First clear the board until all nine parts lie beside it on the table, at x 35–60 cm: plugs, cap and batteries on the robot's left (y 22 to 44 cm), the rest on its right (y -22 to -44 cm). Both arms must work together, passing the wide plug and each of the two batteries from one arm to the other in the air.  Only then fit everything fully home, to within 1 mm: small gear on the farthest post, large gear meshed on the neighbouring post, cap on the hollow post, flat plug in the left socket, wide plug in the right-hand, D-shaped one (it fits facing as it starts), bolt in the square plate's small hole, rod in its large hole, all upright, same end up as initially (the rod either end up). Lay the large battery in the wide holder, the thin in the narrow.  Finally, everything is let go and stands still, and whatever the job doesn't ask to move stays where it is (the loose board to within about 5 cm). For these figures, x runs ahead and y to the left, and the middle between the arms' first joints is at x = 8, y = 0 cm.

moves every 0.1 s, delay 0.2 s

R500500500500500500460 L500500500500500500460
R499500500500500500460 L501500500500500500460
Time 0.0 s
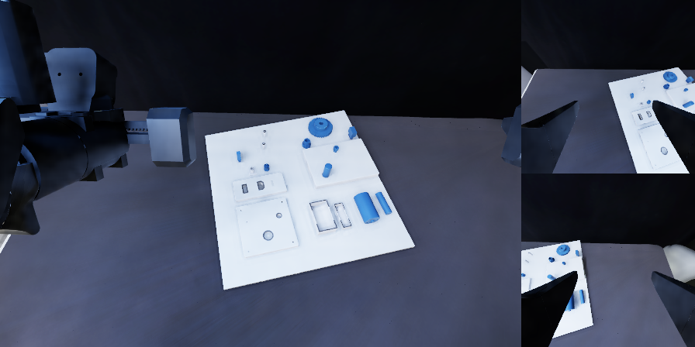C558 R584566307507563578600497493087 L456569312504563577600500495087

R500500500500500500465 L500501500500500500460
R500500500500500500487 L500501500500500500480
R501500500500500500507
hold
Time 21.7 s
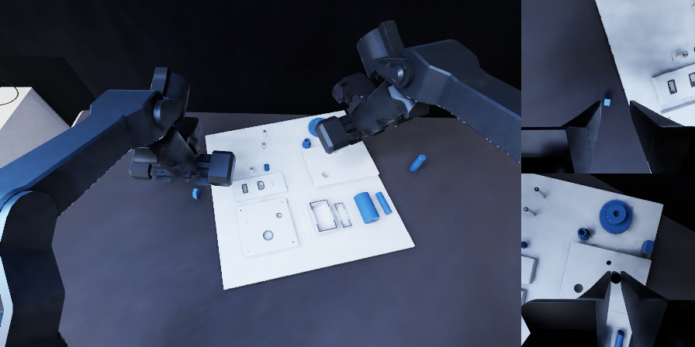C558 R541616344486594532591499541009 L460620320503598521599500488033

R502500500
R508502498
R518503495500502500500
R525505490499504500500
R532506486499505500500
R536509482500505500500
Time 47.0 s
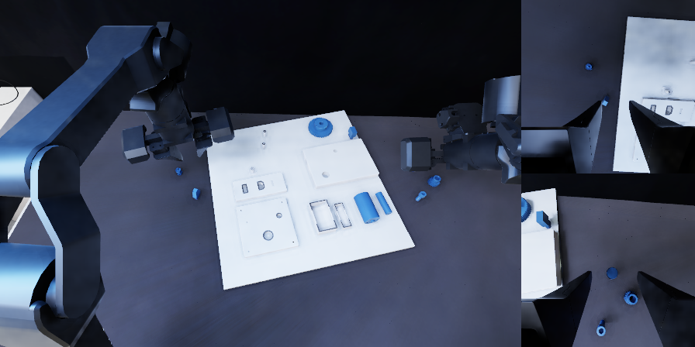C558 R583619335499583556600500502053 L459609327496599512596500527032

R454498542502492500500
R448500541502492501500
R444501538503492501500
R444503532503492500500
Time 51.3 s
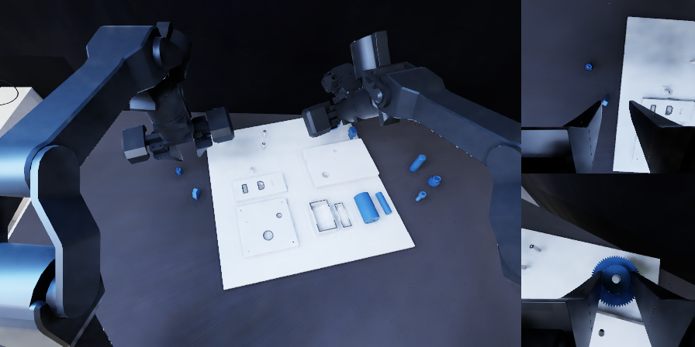C558 R535620364474578557591500542029 L459609327496599512596500527032

R500499500500500500504
hold
hold
R500500500500500500490
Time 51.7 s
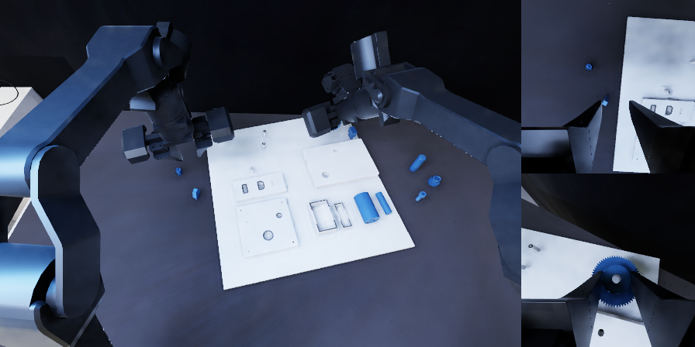C558 R535620364474578557591500542029 L459609327496599512596500527032

hold
R501499499
R507498497500501500504
R516496493500502500500
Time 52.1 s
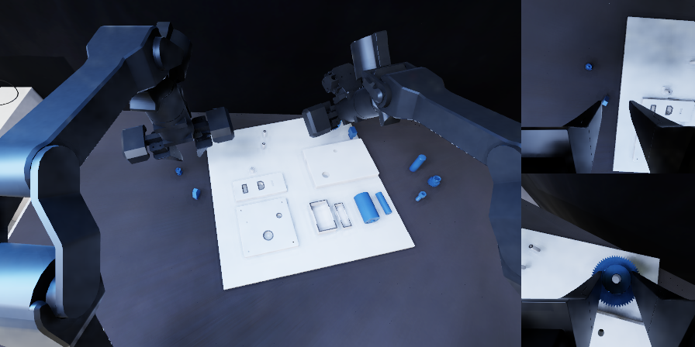C558 R535620364474578556591500542029 L459609327496599512596500527032

R525493488500503500500
R531492484500504500490
R535492479500504500490
R539491474500505500490
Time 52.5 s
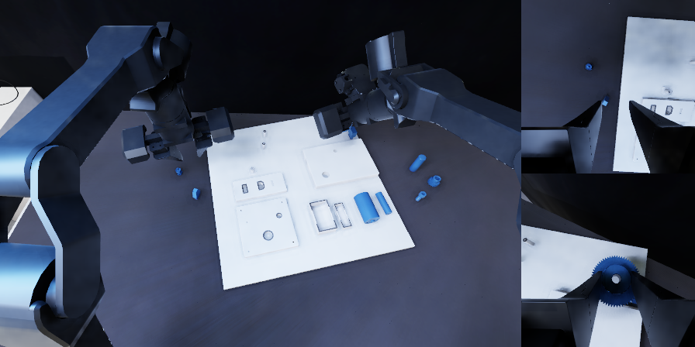C558 R542618361477579557592500538029 L459609327496599512596500527032

R542494468500505500504
R542496463500505500500
R542498459500506500500
R540501455500506500490
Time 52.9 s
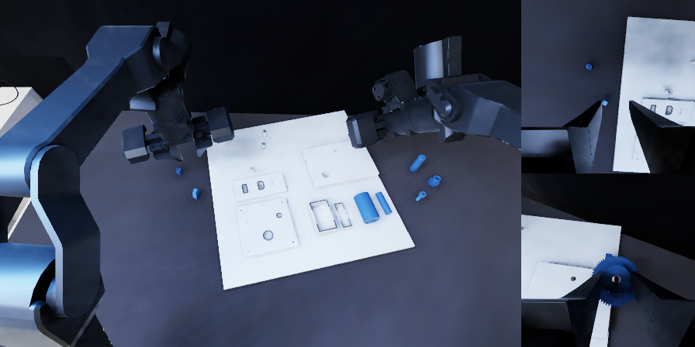C558 R558615349481579558595500532029 L459609327496599512596500527032

R536504452500506500490
R533507451500506500490
R528509450500506500504
R524511452500505500500
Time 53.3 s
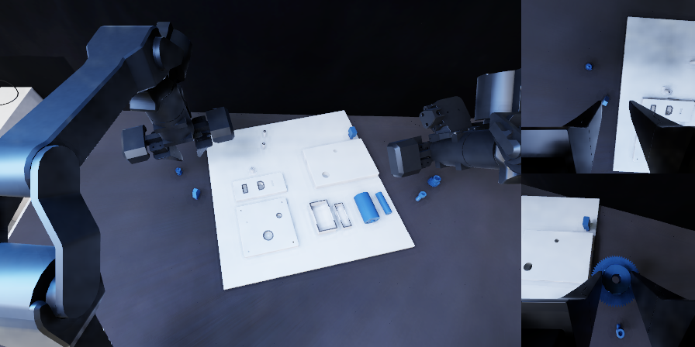C558 R574615331486579560597500524029 L459609327496599512596500527032

R520512455500505500500
R516513460500504500490
R512513465500504500490
R508511471500503500490
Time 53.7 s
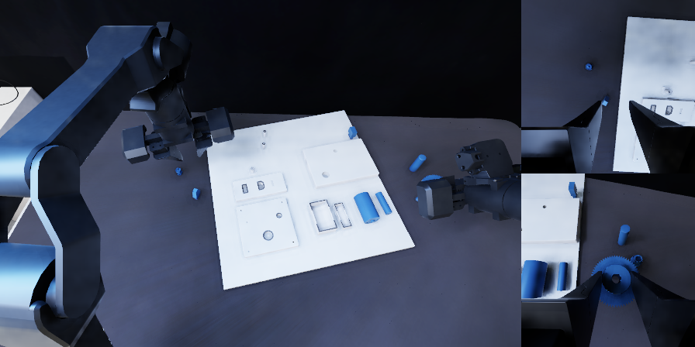C558 R584619310491579561599500515029 L459609327496599512596500527032

R505509479500502500504
R504505488
R502502495
R501499500501500500490
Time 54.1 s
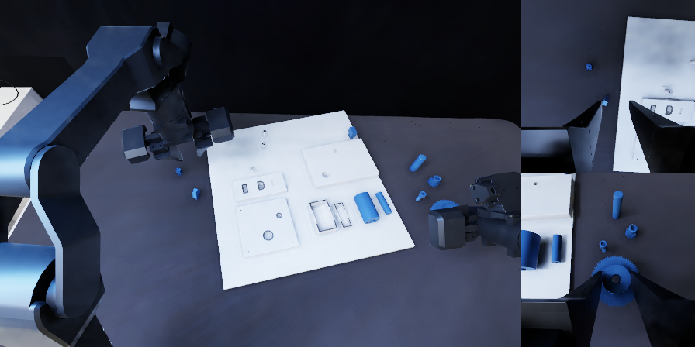C558 R586623302492579561599500513029 L459609327496599512596500527032

hold
hold
R500500500500500500504
hold
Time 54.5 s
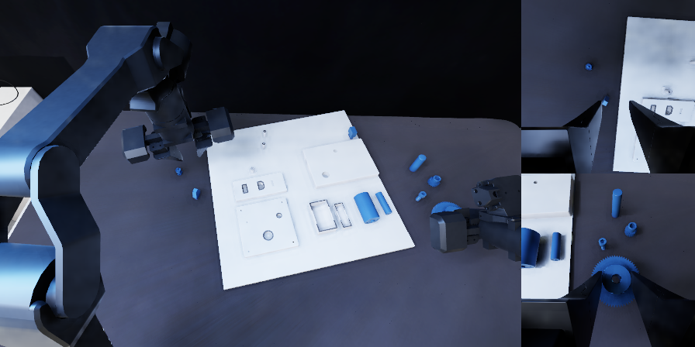C558 R586623301492578562599500513029 L459609327496599512596500527032

hold
R500503500500500500490
R500506500
R500507500
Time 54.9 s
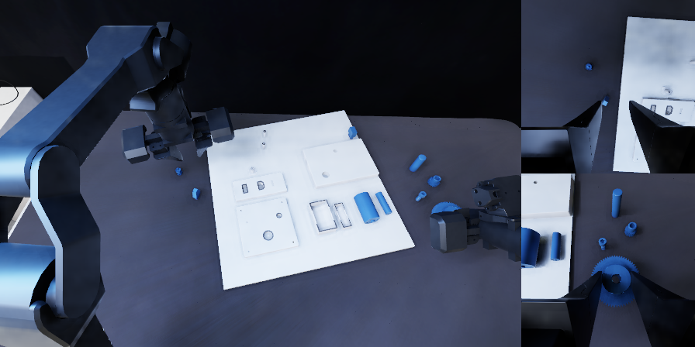C558 R586623301492578562599500513029 L459609327496599512596500527032

R499507500500500501504
R500507500
R500507500
R499506501499500500490
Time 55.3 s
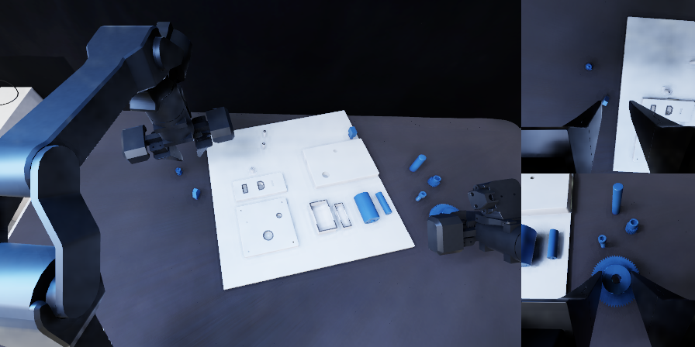C558 R586625301492578562599500513029 L459609327496599512596500527032

R500505500
R500504500
R500504500500500500504
R499506500
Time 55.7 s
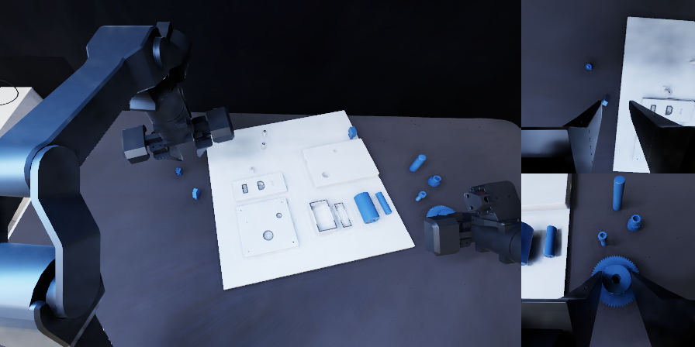C558 R586627301492579561599500513029 L459609327496599512596500527032

R500505500
R500505500500500500490
R500505500
R500506500
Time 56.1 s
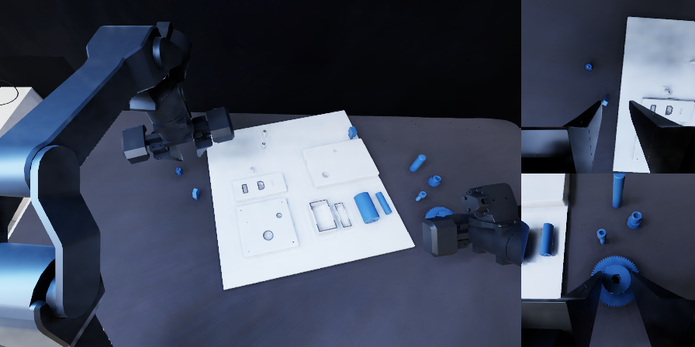C558 R586629301492578562599500513029 L459609327496599512596500527032

R500505500500500500504
R500504500
R499502500
R499501500500500500490
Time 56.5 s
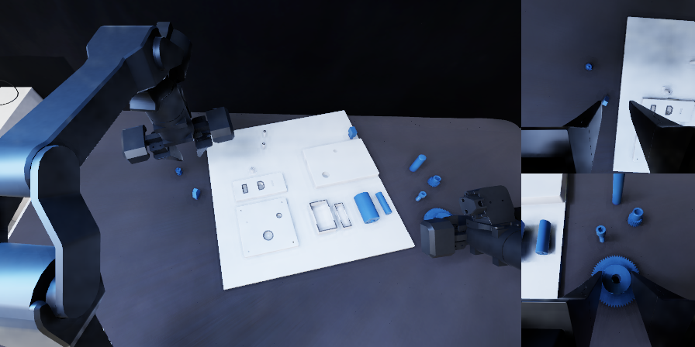C558 R586631301492578562599500513029 L459609327496599512596500527032

hold
hold
R500501500499500500504
R500501499499500500516
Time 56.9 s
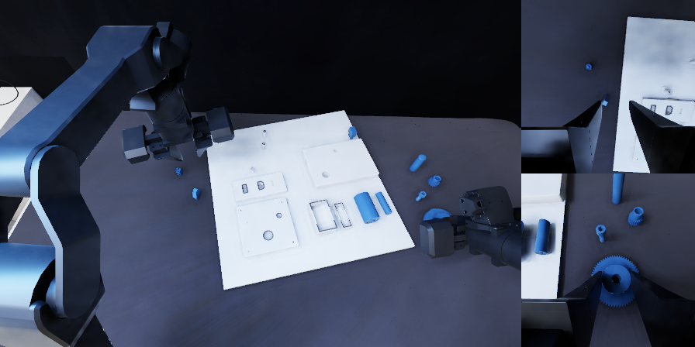C558 R586631301492578562599500513029 L459609327496599512596500527032

R500499500500500500515
R500499500500500500510
hold
hold
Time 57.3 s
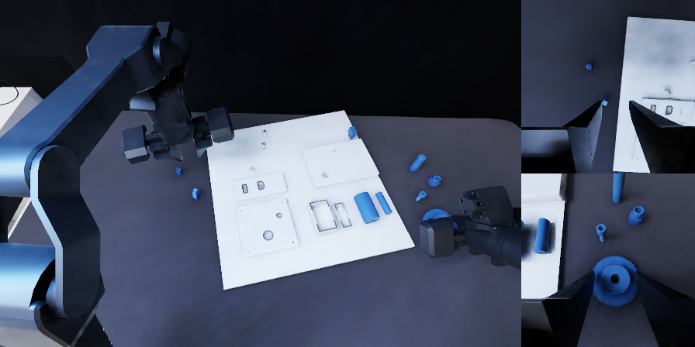C558 R586631301492579561599500513044 L459609327496599512596500527032

hold
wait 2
R500488500
R500477500
R494470511507505501500
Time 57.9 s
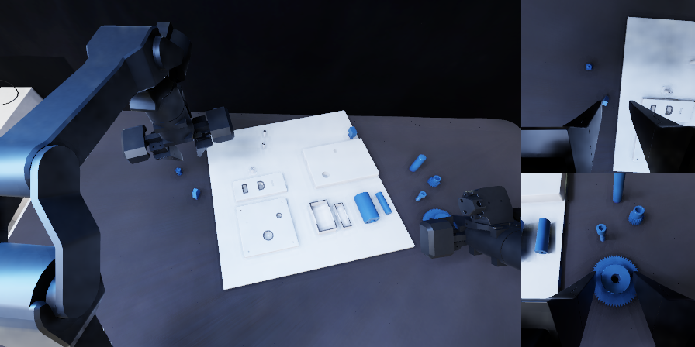C558 R586630301492579561599500513043 L459609327496599512596500527032

R488469522513510502500
R491481516509508501500
R498493505503503500500
hold
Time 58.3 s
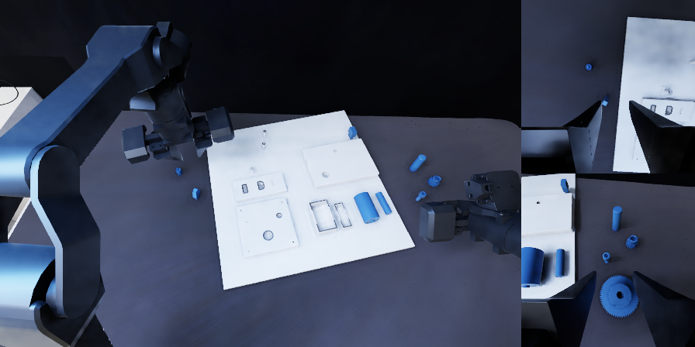C558 R583620306496572569600501505043 L459609327496599512596500527032

hold
hold
R499498505
R495496516502499500500
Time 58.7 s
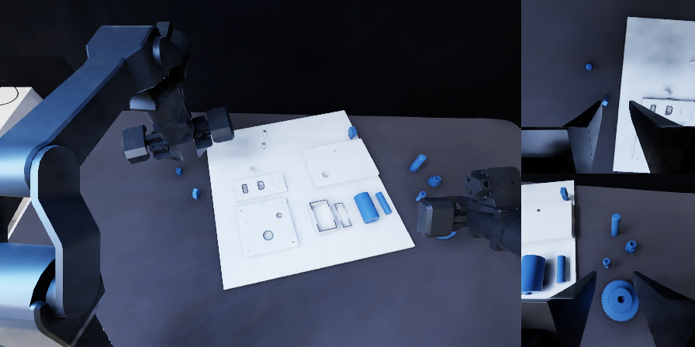C558 R583619307498572570600500504043 L459609327496599512596500527032

R489493532504498500500
R483491547506497500500
R476492558507496500500
R469496563507496500500
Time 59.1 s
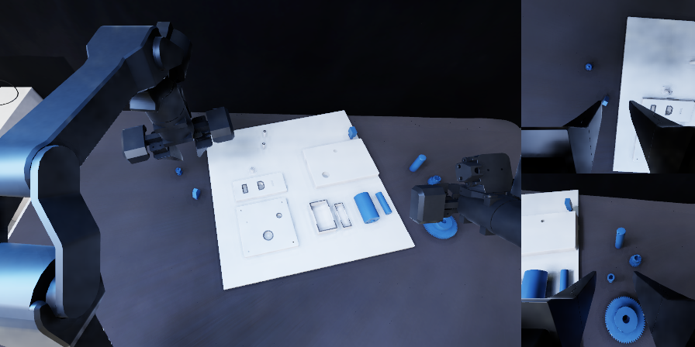C558 R580617315496569572600500506043 L459609327496599512596500527032

R462500564507496500500
R459505560507496501500
R458508554507496502500
R461510544506496502500
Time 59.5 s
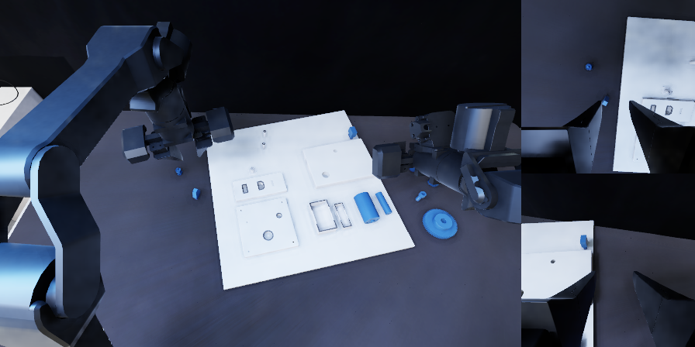C558 R567617340491562578599499512043 L459609327496599512596500527032

R468510532505497501500
R480508518503499501500
R493503508
R499500502
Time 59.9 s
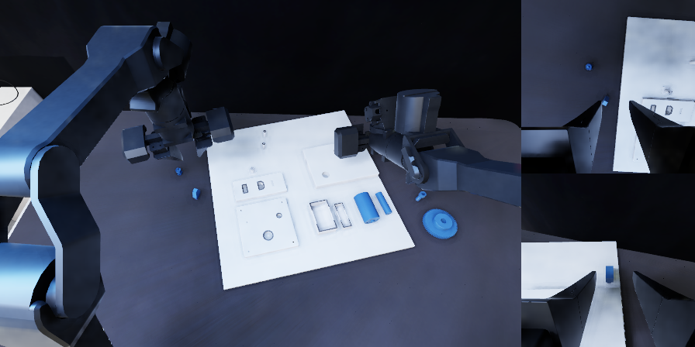C558 R552621356486556582599500517043 L459609327496599512596500527032

hold
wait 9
R499502501500499500490
R500505501500499500490
R500506501
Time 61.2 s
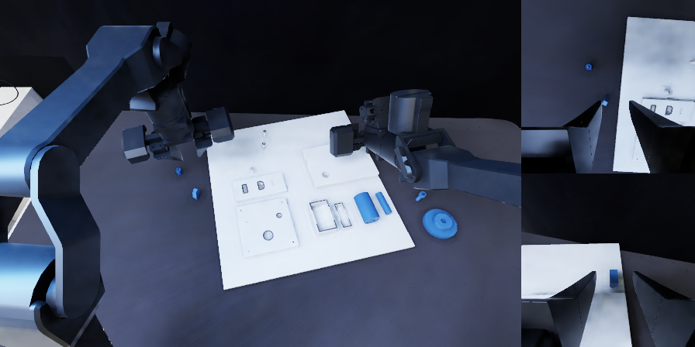C558 R552622357486555582599500516039 L459609327496599512596500527032

R500506500
R500506500
R500505500
R500506500
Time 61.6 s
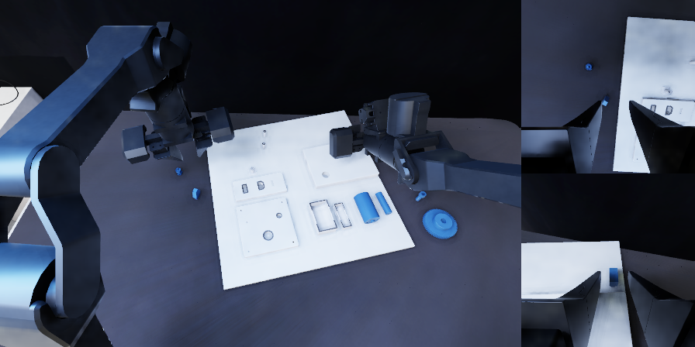C558 R552624357486555582599500516032 L459609327496599512596500527032

R499506500
R500506500
R499504500
R500503500
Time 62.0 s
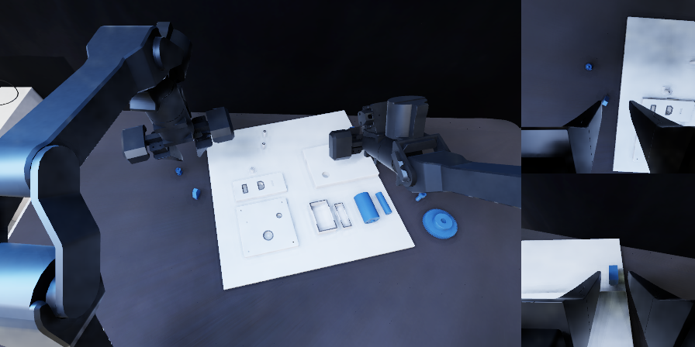C558 R552626357486555582599500516032 L459609327496599512596500527032

R501504501
R500506500
R499506500
R500506500
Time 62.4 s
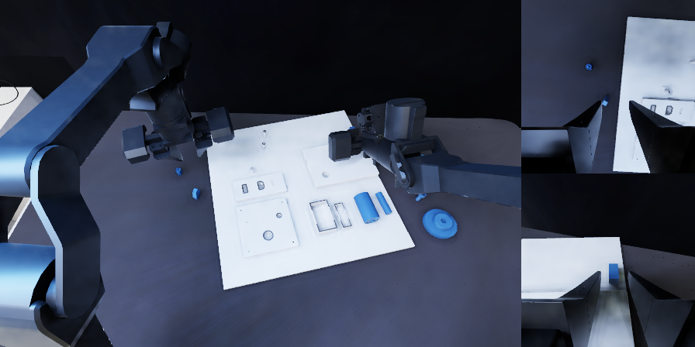C558 R552627357486555582599500516032 L459609327496599512596500527032

R500503500
hold
hold
hold
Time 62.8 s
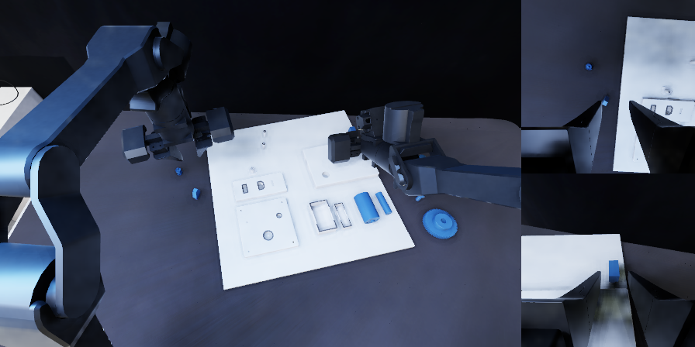C558 R552629357486555582599500516032 L459609327496599512596500527032

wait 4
R500499500500499500475
R501500500500499500475
R500500500500499500488
hold
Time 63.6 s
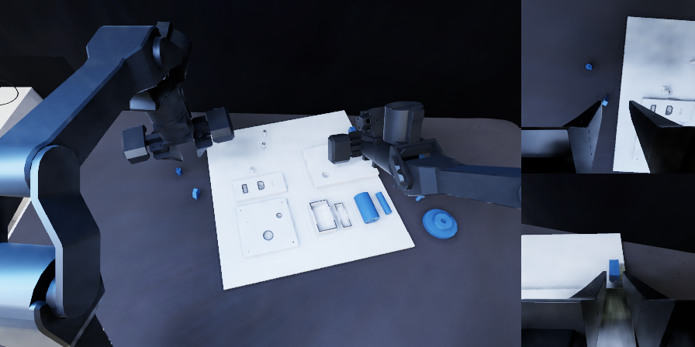C558 R552629357485555582598500518009 L459609327496599512596500527032

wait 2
R500487500
R499476500
R490466488501497500500
R482463475501493499500
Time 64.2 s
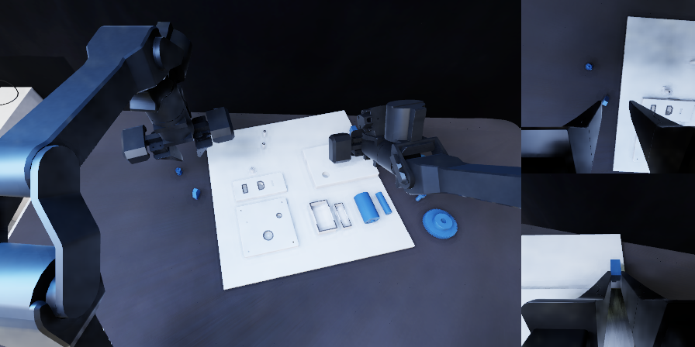C558 R552625357485556582598500518008 L459609327496599512596500527032

R486478481500494499500
R495493493
hold
hold
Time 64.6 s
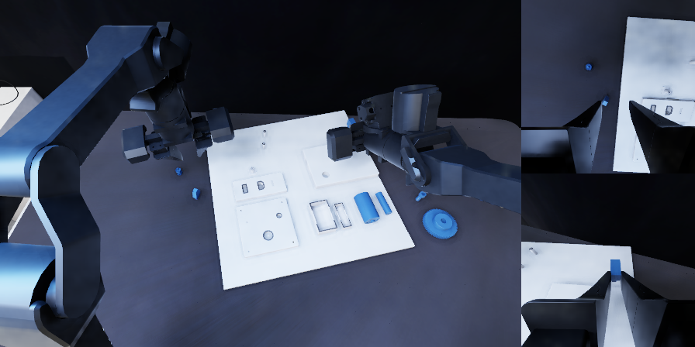C558 R547615351480555581597499525008 L459609327496599512596500527032

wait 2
R494501495500499500500
R474501479500493500500
R452501457500486500500
R438502437500481500500
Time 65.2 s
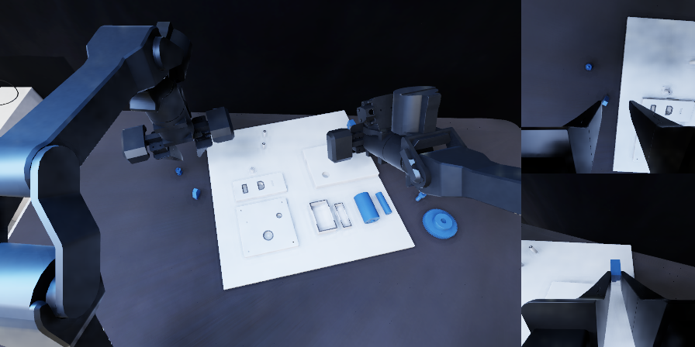C558 R544616348478556580596499527008 L459609327496599512596500527032

R436506423499478500500
R443507418500478500500
R455507422500479500500
R469507436500483500500
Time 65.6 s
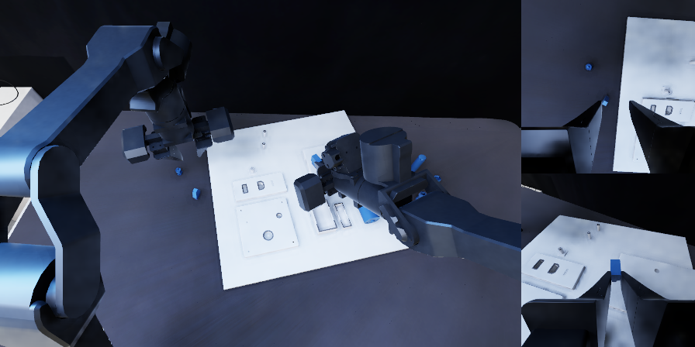C558 R522617324459556572587500550008 L459609327496599512596500527032

R483505459500490500500
R494501483501496500500
R500499497
hold
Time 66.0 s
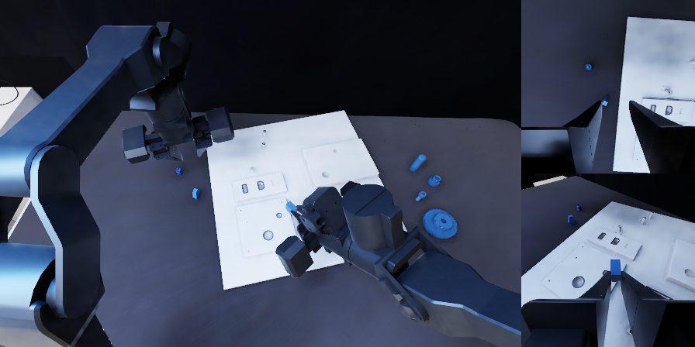C558 R510619302445556562575500566008 L459609327496599512596500527032

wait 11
L503501500500499499500
L511502498499498498500
L521501495499495497500
L531502492497493496500
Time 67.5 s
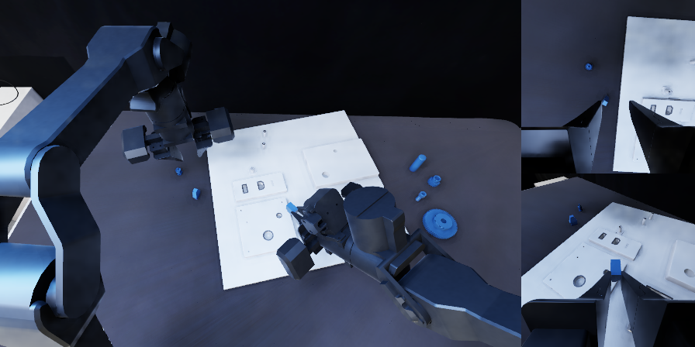C558 R510619301445555562575500566008 L460609327497599512596500527032

L538503490496491495500
L544503487496489494500
L547504483495488495500
L548504479494487495500
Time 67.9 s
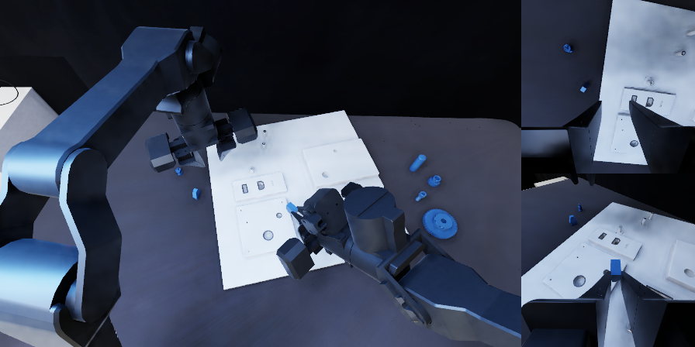C558 R510619301445555562575500566008 L472610323500600508593497537032

L547503476493487496500
L544503475493487497500
L541502475493489498500
L535501477494490498500
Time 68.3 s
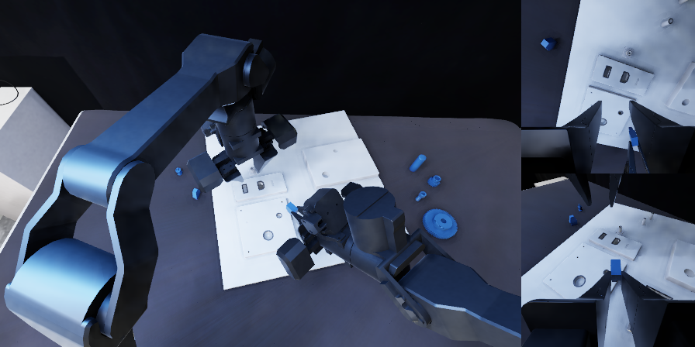C558 R510619301445555562575500566008 L491611315505600500584496554032

L528501480495491498500
L521501485496493499500
L512501490498496500500
L504500496
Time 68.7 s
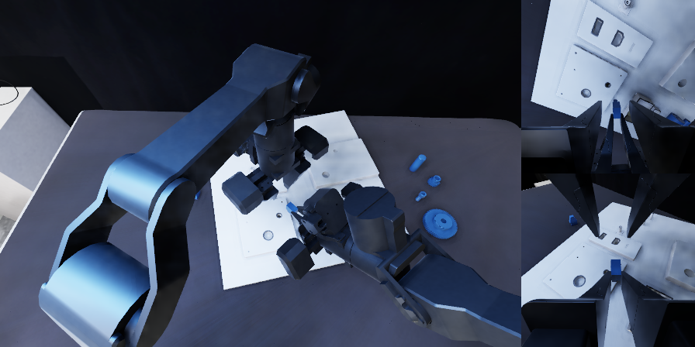C558 R510619301445555562575500566008 L505612306507600494576499565032

hold
hold
hold
hold
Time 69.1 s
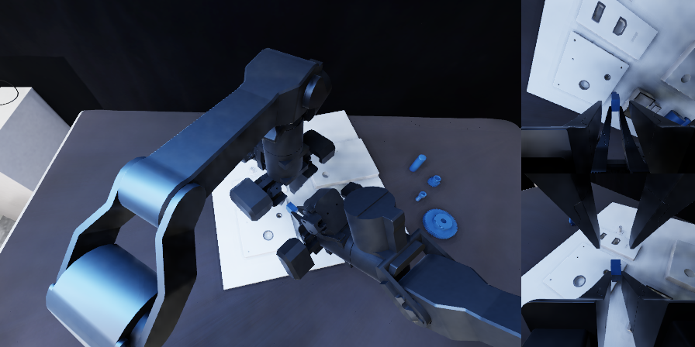C558 R510619301445555562575500566008 L507612305506599492575500567032

L501503500
L502504499
L502506498
L502505498
L501504499
L501504499
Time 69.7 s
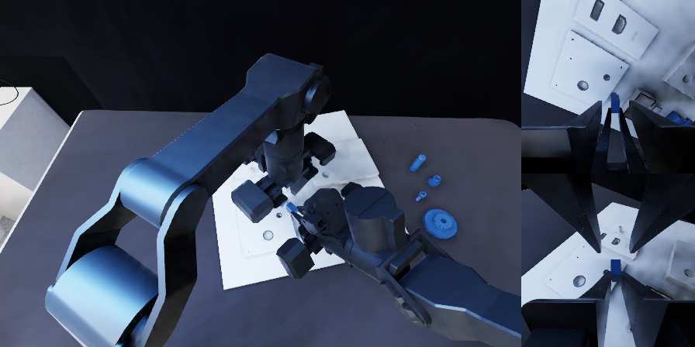C558 R510619301445555562575500566008 L507614304507600493575500566032

L500505500
L500505500
L500505500
L500504499
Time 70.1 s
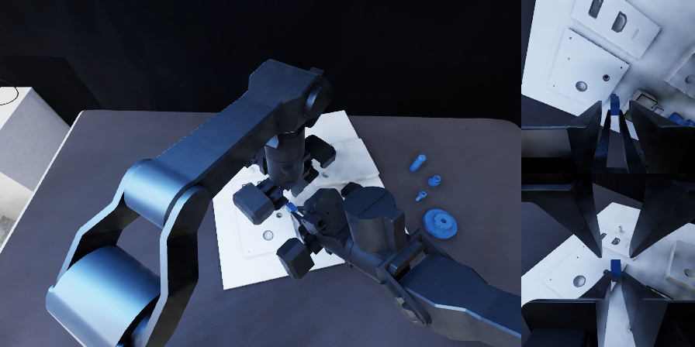C558 R510619301445555562575500566008 L508616304507600493575500566032

L500503500
L500504500
L500505499
L500505499
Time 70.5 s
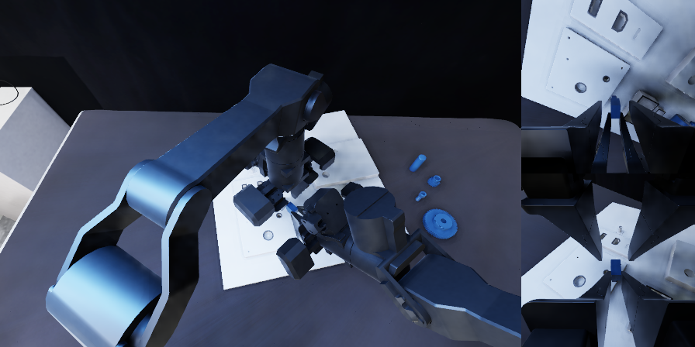C558 R510619301445555562575500566008 L508617304507600493575500566032

L500505499
L500503501
L500502500
hold
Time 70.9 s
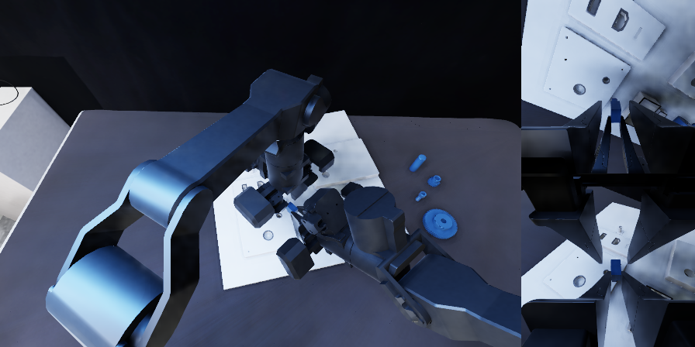C558 R510619301445555562575500566008 L508618304507600493575500566032

hold
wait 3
L500499499500500500475
L499500499500500500475
L499500500500500500488
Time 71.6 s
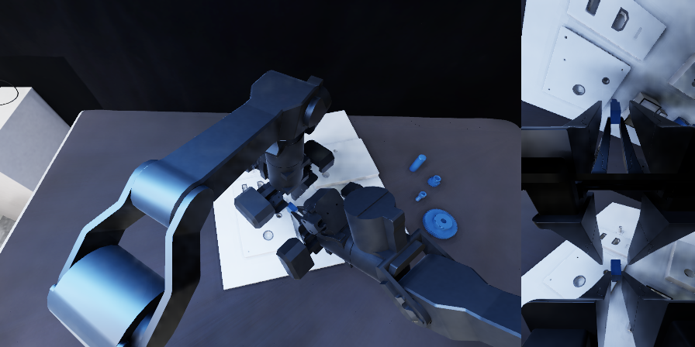C558 R510619301445555562575500566008 L508619304507600493575500566025

hold
hold
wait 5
R500500500500500500518
R500500500500500500518
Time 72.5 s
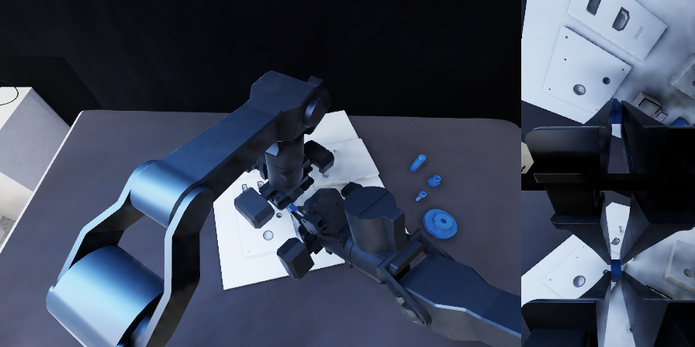C558 R510619301445555563575500566008 L508619304507600493575500566009

R500499500500500500511
hold
hold
hold
